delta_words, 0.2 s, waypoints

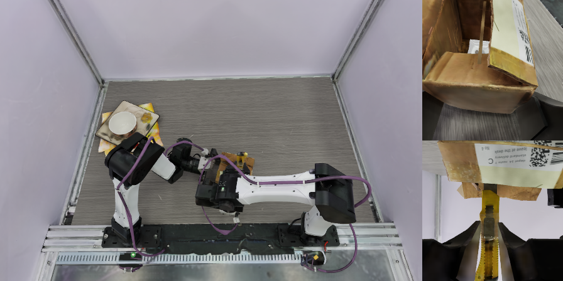R 71 793 367, 21 68 70, -97 5 24, 24. L 18 920 388, 96 18 -21, -23 10 -97, 81. Camera 956, -3 86 51, 100 3 0

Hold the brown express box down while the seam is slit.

R right 24 up 12 near 7 tipright 1 close 24 L right 0 tipaway 0 close 10
